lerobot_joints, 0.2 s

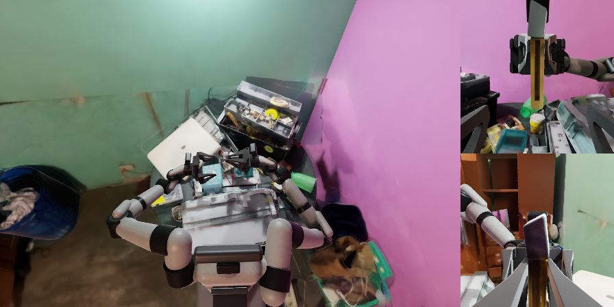R joints -12 46 -14 -124 57 7 -57, 432 -5 311, 0 98 21, 100 0 0, 16. L joints -51 57 -72 -93 81 -37 -67, 431 59 255, 0 -98 22, -100 0 1, 89. Camera -128 -7 1247, 53 -1 -85, -3 -100 -1
{"right_j1.pos": -12.3, "right_j2.pos": 46.0, "right_j3.pos": -14.1, "right_j4.pos": -124.2, "right_j5.pos": 57.4, "right_j6.pos": 6.7, "right_j7.pos": -57.2, "right_grip.pos": 18, "left_j1.pos": -50.6, "left_j2.pos": 56.5, "left_j3.pos": -71.5, "left_j4.pos": -92.7, "left_j5.pos": 80.5, "left_j6.pos": -37.2, "left_j7.pos": -67.3, "left_grip.pos": 99}

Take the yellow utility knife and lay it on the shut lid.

{"right_j1.pos": -12.3, "right_j2.pos": 46.0, "right_j3.pos": -14.1, "right_j4.pos": -124.2, "right_j5.pos": 57.4, "right_j6.pos": 6.7, "right_j7.pos": -57.2, "right_grip.pos": 10, "left_j1.pos": -51.4, "left_j2.pos": 55.5, "left_j3.pos": -71.7, "left_j4.pos": -93.2, "left_j5.pos": 79.5, "left_j6.pos": -36.8, "left_j7.pos": -65.5, "left_grip.pos": 93}
